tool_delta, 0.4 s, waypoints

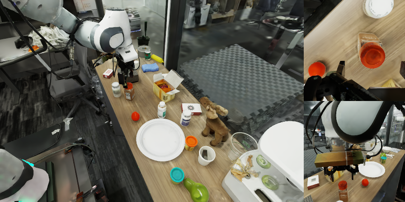R -120 519 633, 2 100 0, 25 0 97, 83. Camera 644, 0 72 69, 100 0 0

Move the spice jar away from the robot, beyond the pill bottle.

R506504561501503508500
